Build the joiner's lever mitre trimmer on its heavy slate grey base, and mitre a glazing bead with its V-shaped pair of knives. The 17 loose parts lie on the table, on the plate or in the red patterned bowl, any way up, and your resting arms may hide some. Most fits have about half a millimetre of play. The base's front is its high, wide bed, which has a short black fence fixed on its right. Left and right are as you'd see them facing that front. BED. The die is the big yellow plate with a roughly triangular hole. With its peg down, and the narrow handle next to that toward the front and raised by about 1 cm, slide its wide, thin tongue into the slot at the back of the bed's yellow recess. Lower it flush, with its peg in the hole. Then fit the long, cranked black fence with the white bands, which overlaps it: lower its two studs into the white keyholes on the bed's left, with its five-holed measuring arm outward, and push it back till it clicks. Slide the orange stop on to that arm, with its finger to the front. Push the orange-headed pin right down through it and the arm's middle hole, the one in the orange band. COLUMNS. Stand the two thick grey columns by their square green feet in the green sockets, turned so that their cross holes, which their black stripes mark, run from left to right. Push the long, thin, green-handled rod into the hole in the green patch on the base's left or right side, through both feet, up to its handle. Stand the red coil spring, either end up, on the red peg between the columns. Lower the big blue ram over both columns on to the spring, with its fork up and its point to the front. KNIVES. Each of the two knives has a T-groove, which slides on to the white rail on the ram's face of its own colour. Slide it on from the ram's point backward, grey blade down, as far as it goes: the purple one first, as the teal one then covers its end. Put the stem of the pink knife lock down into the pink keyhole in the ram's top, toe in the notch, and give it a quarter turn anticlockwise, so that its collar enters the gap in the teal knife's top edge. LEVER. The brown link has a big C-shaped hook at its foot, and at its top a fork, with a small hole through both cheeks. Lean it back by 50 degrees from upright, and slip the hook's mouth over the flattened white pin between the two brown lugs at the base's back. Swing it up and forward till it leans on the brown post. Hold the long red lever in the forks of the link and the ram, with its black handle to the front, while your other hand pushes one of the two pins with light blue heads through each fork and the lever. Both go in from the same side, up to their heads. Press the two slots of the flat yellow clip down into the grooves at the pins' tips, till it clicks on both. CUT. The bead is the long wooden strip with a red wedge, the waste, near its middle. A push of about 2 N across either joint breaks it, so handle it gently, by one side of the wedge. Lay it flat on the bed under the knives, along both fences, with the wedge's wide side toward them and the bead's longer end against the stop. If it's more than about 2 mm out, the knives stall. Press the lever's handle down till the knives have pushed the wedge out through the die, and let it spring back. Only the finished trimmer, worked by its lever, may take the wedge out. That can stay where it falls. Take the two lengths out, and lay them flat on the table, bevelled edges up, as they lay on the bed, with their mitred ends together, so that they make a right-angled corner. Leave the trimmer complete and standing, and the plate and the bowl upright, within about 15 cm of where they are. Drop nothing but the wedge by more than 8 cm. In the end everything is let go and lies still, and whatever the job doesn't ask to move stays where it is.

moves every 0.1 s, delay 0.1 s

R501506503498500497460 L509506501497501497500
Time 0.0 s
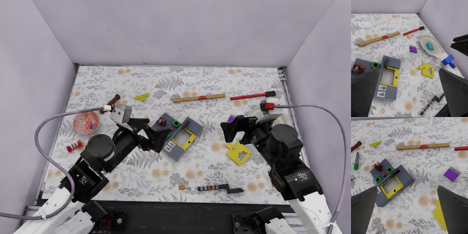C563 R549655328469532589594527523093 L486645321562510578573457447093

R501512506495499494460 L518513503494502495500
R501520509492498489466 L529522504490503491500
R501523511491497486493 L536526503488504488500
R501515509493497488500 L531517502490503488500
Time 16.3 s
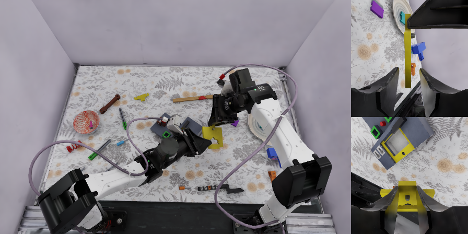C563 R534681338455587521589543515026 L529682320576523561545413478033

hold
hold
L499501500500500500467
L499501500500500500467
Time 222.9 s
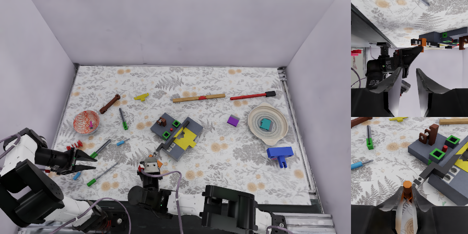C563 R474706313491514599600501509011 L423696301564577499501500600022

R498500502
R498500502
R498500501
R498500501
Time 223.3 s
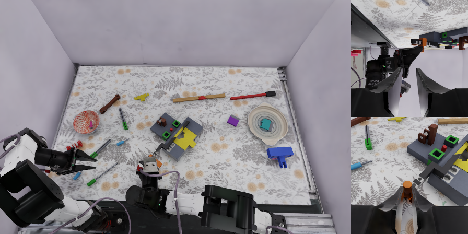C563 R474706313493514599600501507011 L423696301564577499501500600022

R498500501
R498500501
hold
hold
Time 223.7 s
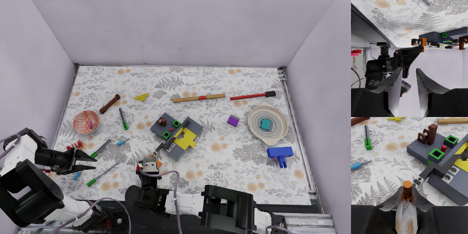C563 R474706313494514599600500506011 L423696301564577499501500600022

hold
hold
hold
hold
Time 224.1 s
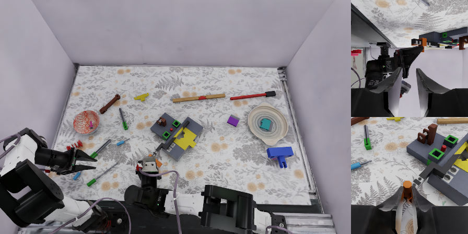C563 R474706313494515599600500506011 L423696301564577499501500600022

R499500499500500500517
R499500498500499500517
R499500498500499500515
hold
R502500499
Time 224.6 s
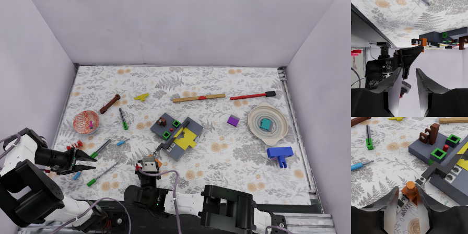C563 R473706313493515599600501507027 L423696301564577499501500600022

R502500499
R502500499
R502500499
R502500499
R502500499
R502500499
R502500500
R502500500
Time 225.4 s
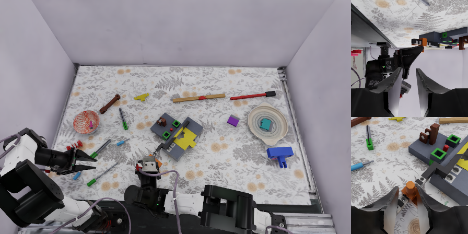C563 R473706313493515599600501507027 L423696301564577499501500600022

R502500500
R502500500
R502501500
R502500500
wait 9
R501499495 L498501504501504502515
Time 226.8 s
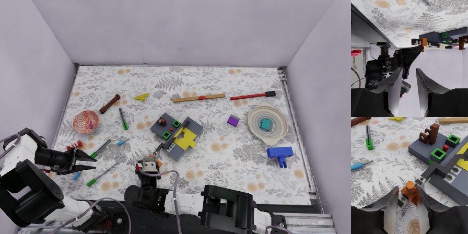C563 R473706313493515599600501507027 L423696301564577499501500600022

R500499490 L496503508502507504515
R500498485 L493506514503512507511
R500496480 L491509519504516509500
R499494478 L490512524505520511500
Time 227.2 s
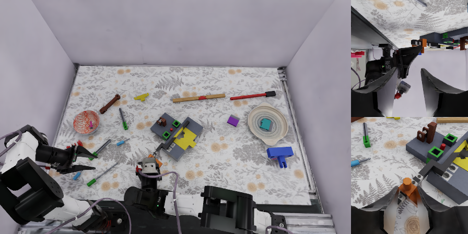C563 R474707311494515599600497506027 L422696303562578497506499600037

R498490478500499505500 L489514527506522513500
R496488482499499505500 L489515530507523514500
R494487485498498505500 L489515532508524514500
R493482494497499505500 L491516533508524514500
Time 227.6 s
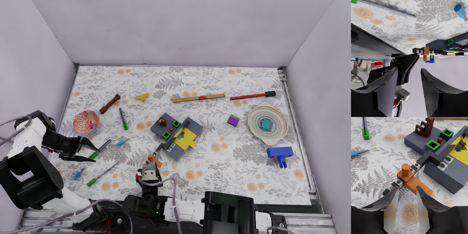C563 R476708306494516599600494507027 L421699311553584489527496596037

R491475501497499507500 L492516535509524514500
R488469508495498507500 L495516536509523514500
R485463513494498508500 L496515537509523513500
R483456518492497509500 L497515537509522513500
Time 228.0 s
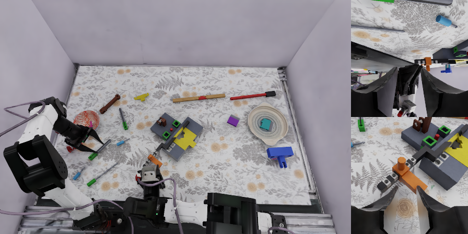C563 R477708305494520598599488508027 L422702321541590484548493587037

R483452522492497509500 L498515537509521513500
R486452523491495508500 L501515538509521513500
R488452522491494506500 L503515541510522513500
R491452522490493505500 L506515543511522513500
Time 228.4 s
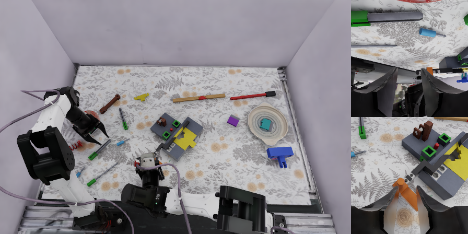C563 R477701311493528596599489510027 L424706331529594484565493575037

R492449522490492505500 L508515544511522512500
R497446523489491505500 L509514542511521512500
R500443525488489504500 L510513541511519511500
R498451518491491505500 L505510530509514509500
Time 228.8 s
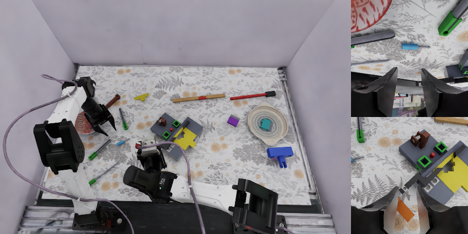C563 R479693318490539591598488516027 L430709342518598487580493560037

R501450517490489506500 L504509526508512508500
R505451514490487506500 L503508525508511508500
R507450515489487506500 L504508526508510508500
R512443517490486508500 L506507526508510507500
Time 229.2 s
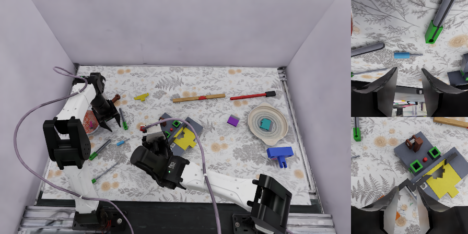C563 R485686323486552585596487524027 L433711347511599490586495551037

R515441516490484510500 L507507524508510506500
R514447511491483509500 L505506523507509506500
R517449506492481510500 L504506522507508506500
R516450504493480512500 L505506522507508505500
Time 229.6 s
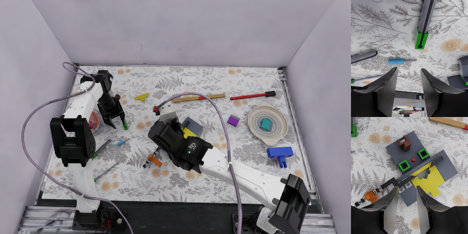C563 R494677329478562575594492533027 L436712351507599493590496544037

R510456500495481512500 L503505519506506505500
R510458499497482513500 L503505519506506505500
R506462497499482512500 L502504519506506504500
R502466497500484512500 L501504517506505504500
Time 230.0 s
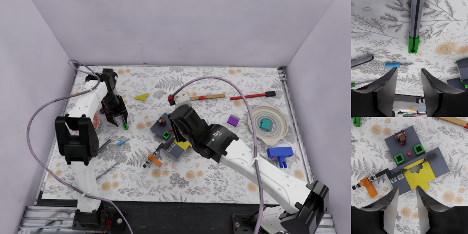C563 R503671329467568565589501545027 L438713354505600495592497539037

R503469497501486511500 L500504514506504504500
R502473497502487511500 L499503513505503503500
R500476497503488510500 L498503512505503503500
R499475498504490511500 L498503511504502503500
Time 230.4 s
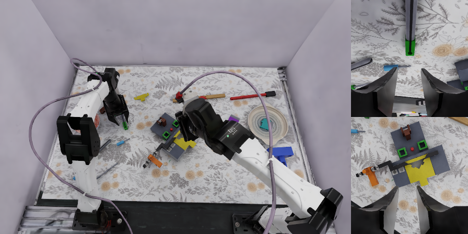C563 R507669328458570558584507553027 L439713355504600496593498537037

R497474499505491511500 L498502511504502503500
R497473500505491511500 L498502510504502502500
R497473501506492511500 L499502508503502501500
R498473502506492511500 L499501505
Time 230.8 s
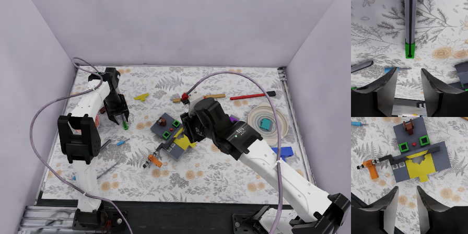C563 R510668326453570553581511557027 L439714356502600498593498536037

R495474502506493510500 L500500502
R492474503507494510500
R490474504507495509500
R490475505507496508500
